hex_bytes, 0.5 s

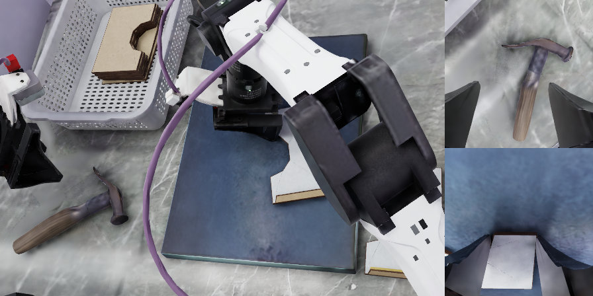R -135 677 415, -29 96 -4, -5 3 100, 50. L -480 591 358, 49 83 26, 62 -12 -77, 77. Camera 717, -26 84 47, 95 30 0

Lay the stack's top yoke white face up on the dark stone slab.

7FB806804800800800E6462084C9D36FA7CD9021D5
